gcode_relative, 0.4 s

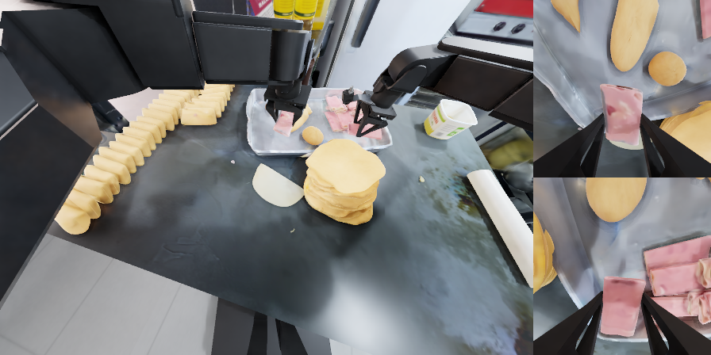R 595 -273 60, 0 12 -99, 99 -13 -2, 52. L 579 -30 103, 9 -4 -99, -32 -95 1, 47. Base. Camera 218 25 395, 50 0 -87, 0 -100 0

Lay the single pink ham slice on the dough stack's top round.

T1 G91 G1 X0.0 Y0.0 Z0.0 A0.0 B0.0 C0.0 S47.8
T2 G91 G1 X-34.2 Y-27.7 Z12.2 A-0.6 B-1.1 C-25.8 S43.4
